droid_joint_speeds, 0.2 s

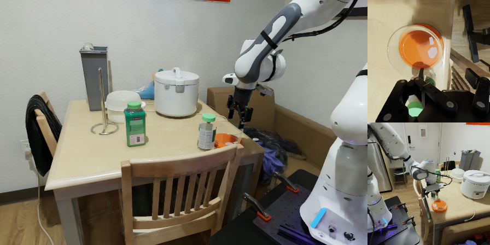R joints -6 -5 -9 -152 -1 153 -84, 432 -110 137, 9 -2 -100, -93 35 -9, 82. Camera -59 642 516, 67 -62 -41, -66 -75 6

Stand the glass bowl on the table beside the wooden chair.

[-0.02, 0.03, -0.03, -0.03, -0.02, 0.05, -0.09, 0.06]
